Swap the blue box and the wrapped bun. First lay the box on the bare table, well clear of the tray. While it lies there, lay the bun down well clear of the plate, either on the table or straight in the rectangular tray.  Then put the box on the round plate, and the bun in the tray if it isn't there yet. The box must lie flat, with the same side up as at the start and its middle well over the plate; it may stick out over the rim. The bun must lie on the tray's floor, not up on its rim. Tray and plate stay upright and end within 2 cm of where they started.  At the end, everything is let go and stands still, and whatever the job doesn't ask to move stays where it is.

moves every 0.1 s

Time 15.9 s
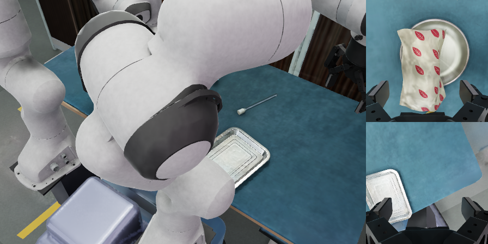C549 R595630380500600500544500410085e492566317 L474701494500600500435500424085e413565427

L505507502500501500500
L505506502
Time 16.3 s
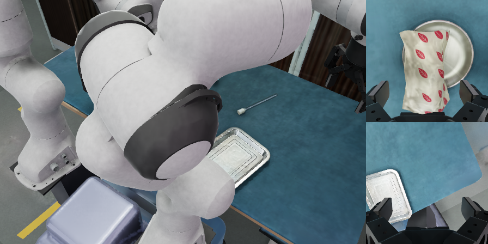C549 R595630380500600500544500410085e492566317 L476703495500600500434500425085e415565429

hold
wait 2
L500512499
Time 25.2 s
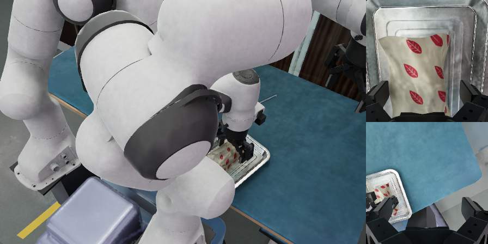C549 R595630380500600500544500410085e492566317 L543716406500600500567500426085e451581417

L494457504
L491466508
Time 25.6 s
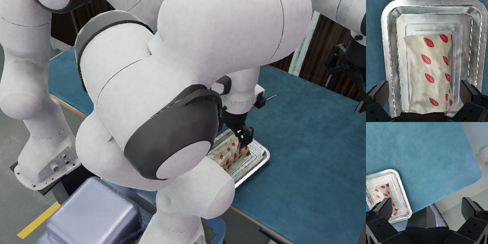C549 R595630380500600500544500410085e492566317 L540703409500600500567501426085e443575417

L497498501
L500501498
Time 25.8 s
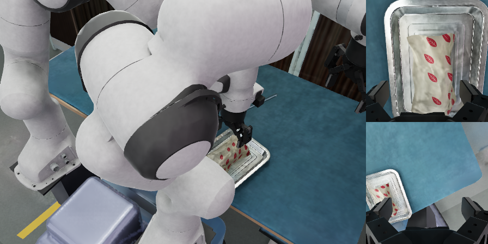C549 R595630380500600500544500410085e492566317 L540703410500600500567500425085e442575417

hold
hold
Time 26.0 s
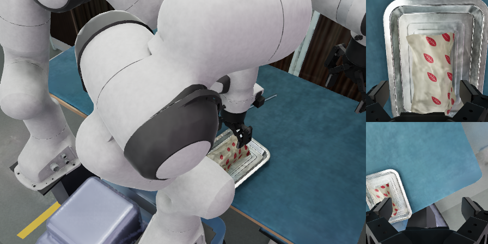C549 R595630380500600500544500410085e492566317 L540703410500600500567500426085e442575417

hold
L493500509500501500500
L487500519500503500500
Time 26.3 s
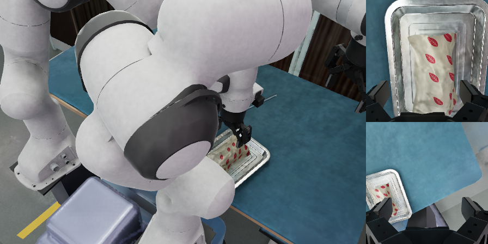C549 R595630380500600500544500410085e492566317 L539704412499600500566501425085e442574417

L481500527500504500500
L480499528500505499500
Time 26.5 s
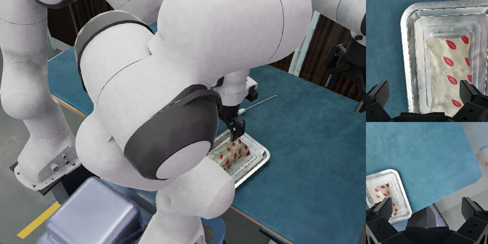C549 R595630380500600500544500410085e492566317 L535704418499600500563501423085e439573418

L480500525500505499500
L480500526499504500500
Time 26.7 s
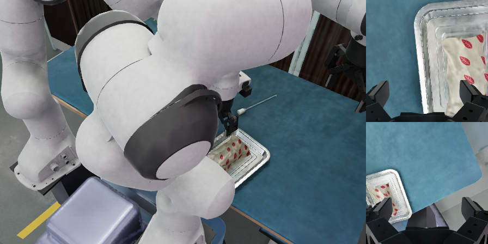C549 R595630380500600500544500410085e492566317 L531704423500600500561500420085e436571419

L481500527499504500500
L482500527500505500500
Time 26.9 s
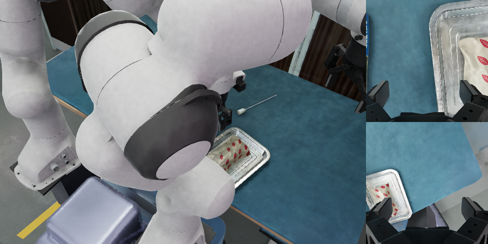C549 R595630380500600500544500410085e492566317 L527704429499600500558500419085e434570420

L480500525500505500500
L480500525500504500500
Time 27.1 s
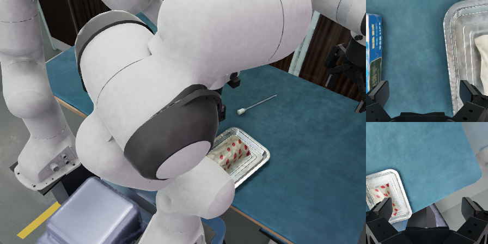C549 R595630380500600500544500410085e492566317 L523704434499600500555500417085e432569421

L481500527500504499500
L481501527500505499500
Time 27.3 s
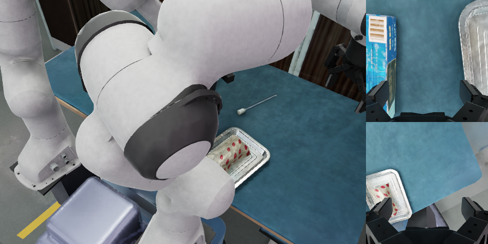C549 R595630380500600500544500410085e492566317 L519704440500600500552500415085e430569422

L481501524500505500500
L484499521500504500500
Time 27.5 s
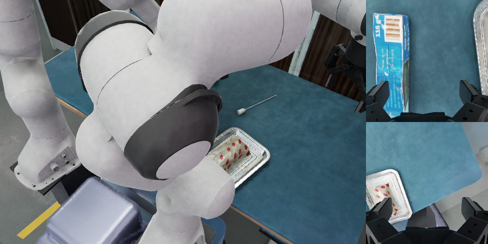C549 R595630380500600500544500410085e492566317 L516705445499600500550500413085e428568422

L489499515
L490499512500502500500
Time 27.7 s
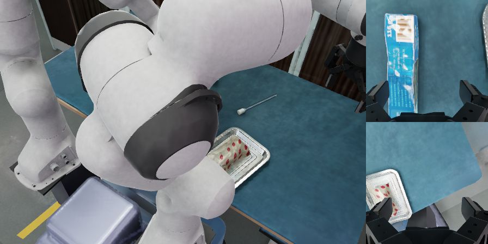C549 R595630380500600500544500410085e492566317 L514704449500600500548500412085e427568423

L491500510
L492500510500502499500
